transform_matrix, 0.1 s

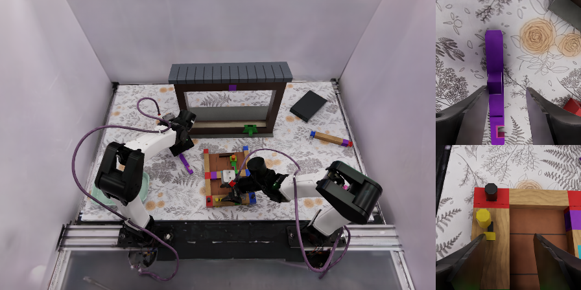R 150 25 51, -4 91 -41, 99 8 8, 48. L 343 196 50, 43 21 -88, 52 -85 5, 39. Camera -179 23 949, 51 2 -86, 0 -100 -2
right matrix: -0.101 0.994 -0.038 0.150 0.404 0.075 0.912 0.025 0.909 0.077 -0.409 0.051; gripper: 0.048
left matrix: 0.738 0.523 0.427 0.343 0.480 -0.851 0.213 0.196 0.474 0.048 -0.879 0.050; gripper: 0.039

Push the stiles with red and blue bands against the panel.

right matrix: -0.100 0.994 -0.037 0.150 0.404 0.075 0.912 0.025 0.909 0.076 -0.409 0.051; gripper: 0.047
left matrix: 0.741 0.523 0.421 0.343 0.481 -0.851 0.211 0.198 0.469 0.046 -0.882 0.040; gripper: 0.040
